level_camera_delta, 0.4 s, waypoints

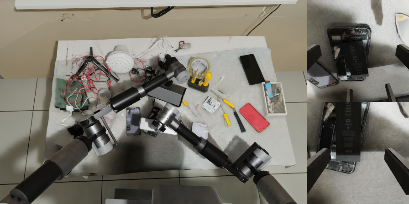R 43 1172 368, 4 95 30, 99 1 -17, 58. L 59 1169 458, -7 98 -19, 93 -1 -37, 82. Camera 1228, 1 92 38, 100 -2 0

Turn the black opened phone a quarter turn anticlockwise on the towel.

R501501507501501500499 L500505499499500501499
